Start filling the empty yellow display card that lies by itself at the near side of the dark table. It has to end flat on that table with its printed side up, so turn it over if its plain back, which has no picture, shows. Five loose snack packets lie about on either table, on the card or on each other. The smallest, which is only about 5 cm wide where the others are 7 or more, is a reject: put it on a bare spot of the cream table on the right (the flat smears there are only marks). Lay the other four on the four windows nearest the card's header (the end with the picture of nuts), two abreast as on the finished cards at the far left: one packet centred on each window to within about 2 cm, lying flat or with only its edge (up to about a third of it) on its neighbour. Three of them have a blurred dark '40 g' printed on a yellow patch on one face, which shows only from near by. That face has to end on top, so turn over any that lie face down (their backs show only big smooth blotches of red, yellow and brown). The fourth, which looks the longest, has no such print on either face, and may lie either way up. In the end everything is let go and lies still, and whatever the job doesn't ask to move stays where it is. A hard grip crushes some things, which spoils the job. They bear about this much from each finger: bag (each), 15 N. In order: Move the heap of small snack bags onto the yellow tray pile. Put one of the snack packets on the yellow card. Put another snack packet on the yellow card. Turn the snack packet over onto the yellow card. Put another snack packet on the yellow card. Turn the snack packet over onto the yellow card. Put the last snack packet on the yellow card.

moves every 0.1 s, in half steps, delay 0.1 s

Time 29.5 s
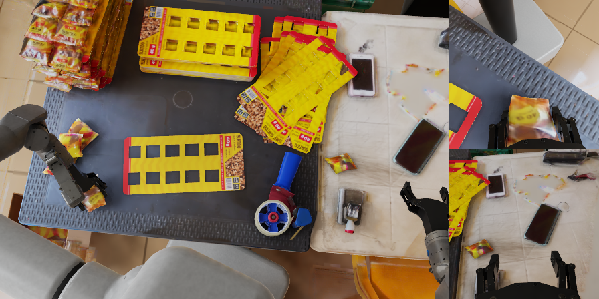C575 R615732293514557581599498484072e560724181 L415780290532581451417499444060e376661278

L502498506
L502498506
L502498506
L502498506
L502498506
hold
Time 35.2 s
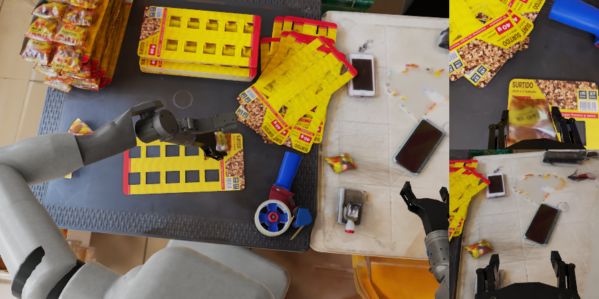C575 R615732293514557581599498484072e560724181 L501774330557582510517500401060e396693290

L499520496500498500500
L499514498
L501516497
L501516497
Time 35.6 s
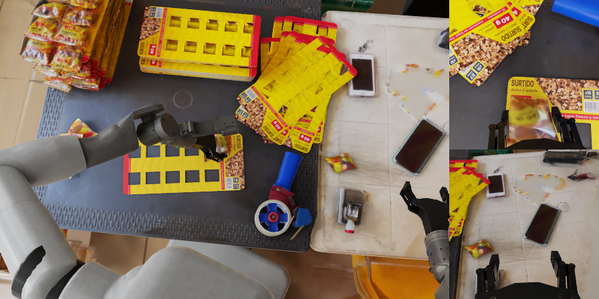C575 R615732293514557581599498484072e560724181 L501778330557582511518501402060e397694290

L499512496
L499512498
L499514498
L499516498
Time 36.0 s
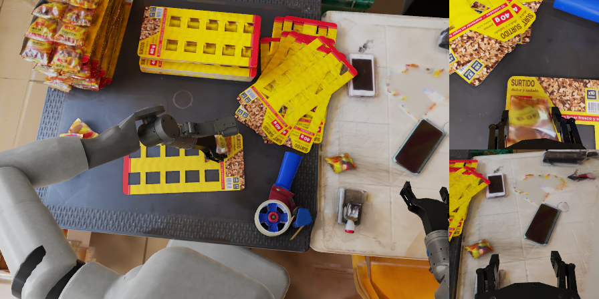C575 R615732293514557581599498484072e560724181 L501781330557582511518500402060e398695290

L501512497
L501506497498500501514
L500502496498500501513
L499502498500500500509
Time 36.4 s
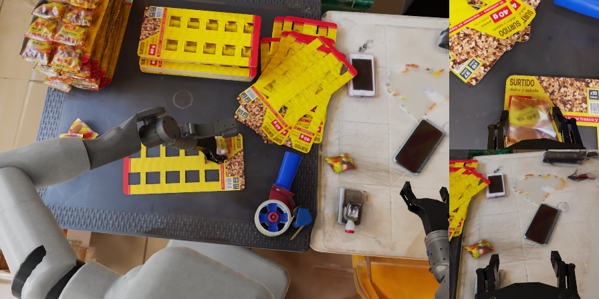C575 R615732293514557581599498484072e560724181 L501783330556582510518500402066e398696290

hold
hold
hold
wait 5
L497456499
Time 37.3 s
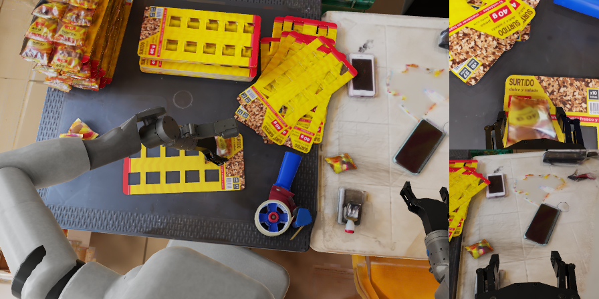C575 R615732293514557581599498484072e560724181 L501783330556582510518500402071e398695290

L496414500
L474420510
L449448512504502499500
L453476506
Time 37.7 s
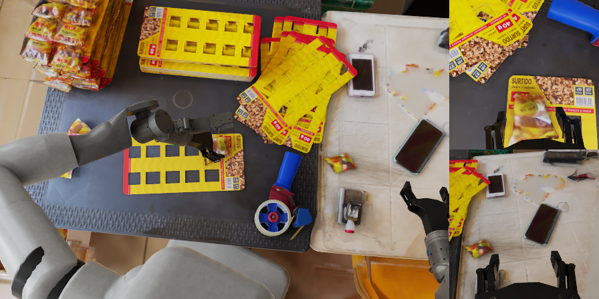C575 R615732293514557581599498484072e560724181 L497771329557582510517500402071e393689289

L451488502503502501500
L440494500
L422500505503500501500
L426500503503502501500
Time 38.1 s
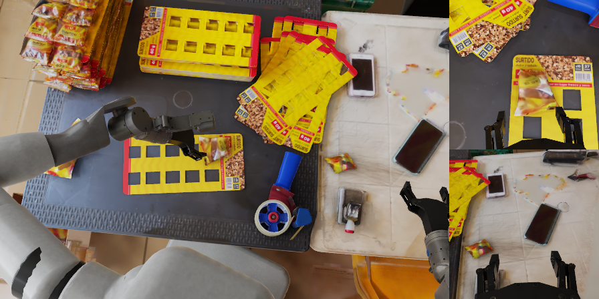C575 R615732293514557581599498484072e560724181 L485769330557582510516502401071e385681286

L425500501
L425500501503502501500
L423502500
L421504501501500504500
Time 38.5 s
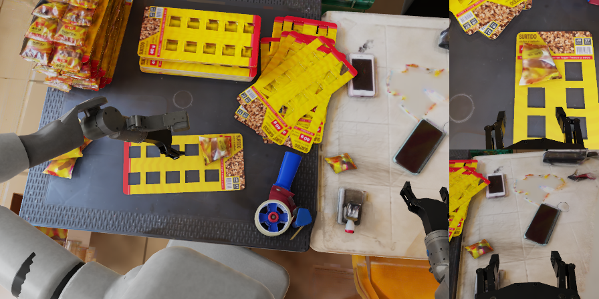C575 R615732293514557581599498484072e560724181 L471768330557581511514504401071e379670282

L422504503503500503500
L425502499
L422504498501502502500
L421502501
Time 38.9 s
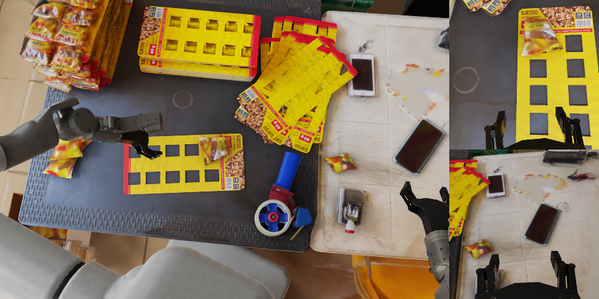C575 R615732293514557581599498484072e560724181 L456768331557581512513506401071e376661278

L422502503501500504500
L422502503503500503500
L423502500
L420504499501502502500
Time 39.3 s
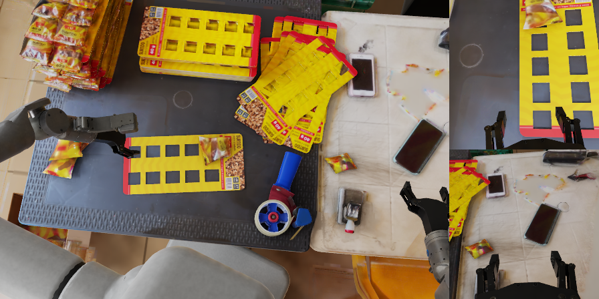C575 R615732293514557581599498484072e560724181 L441768331557581513512508401071e375654276

L421502501
L422502503503500503500
L422502503e506478504
L423502500501502502500e505484507
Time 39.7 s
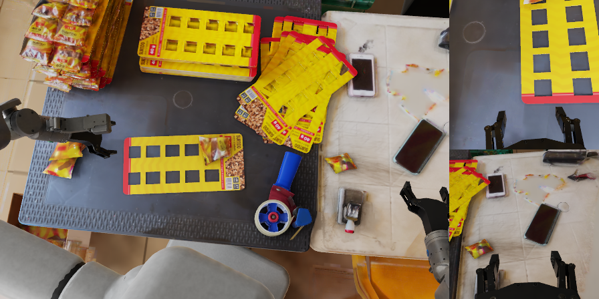C575 R615732293514557581599498484072e560724181 L426768331557581514510509401071e375649275

L421502501
L422502505503500501500
L422502503503500503500
L427502501
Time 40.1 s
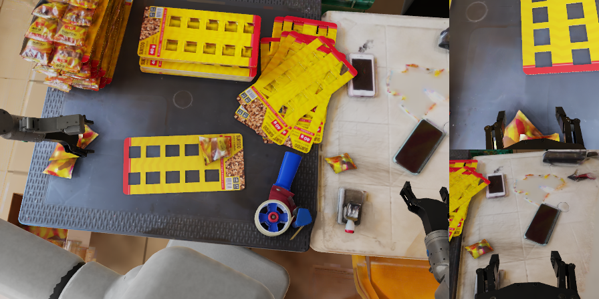C575 R615732293514557581599498484072e560724181 L411768331557581514509511401071e376648276

L454500503
L462502502503500501500
L466502501
L463502499
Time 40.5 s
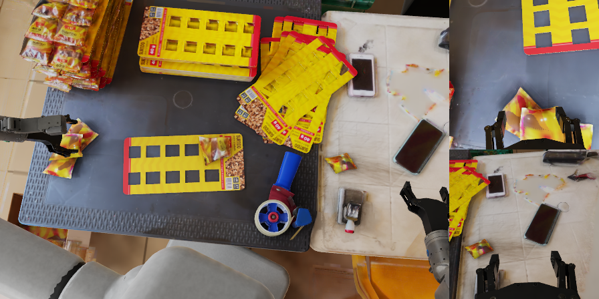C575 R615732293514557581599498484072e560724181 L402768332557581515508512401071e376648276

L472500500
L477502501500502500500
L481502501
L486502501
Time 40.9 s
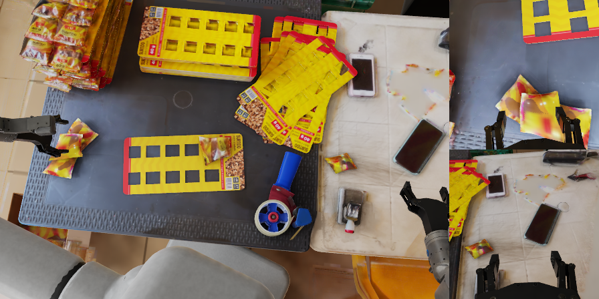C575 R615732293514557581599498484072e560724181 L396768332557581514507512401071e376649276

L486500501
L485500500
L485500500
L491502499
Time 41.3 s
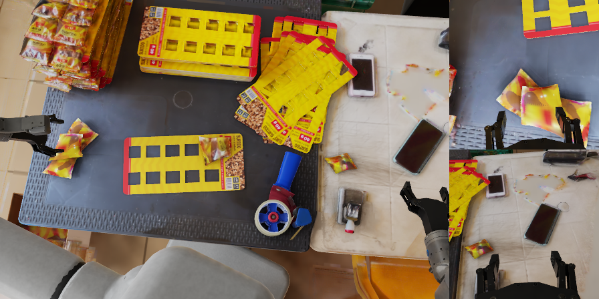C575 R615732293514557581599498484072e560724181 L393768332557581514507513401071e376650276

hold
hold
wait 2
L515490490
L531480479496500501500
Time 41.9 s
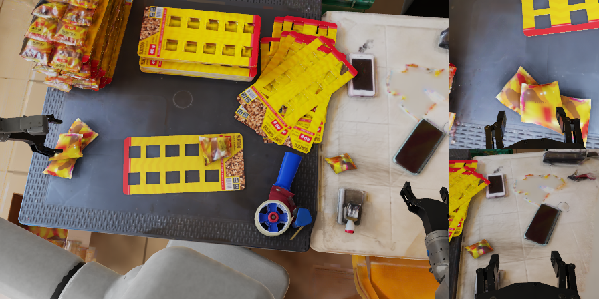C575 R615732293514557581599498484072e560724181 L393768331557581515508512401071e376650276

L521498483
L509522494
L502532499
L501526502
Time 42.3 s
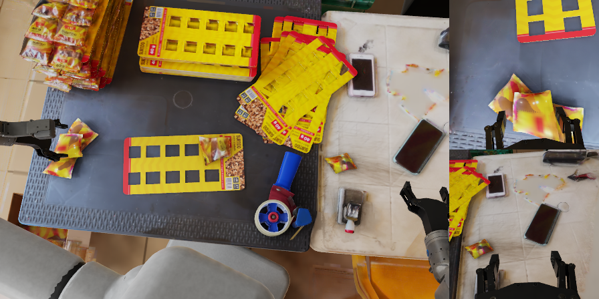C575 R615732293514557581599498484072e560724181 L396769328556582513507510401071e376649276

L500522504
L500514504
L501512502
L499512503
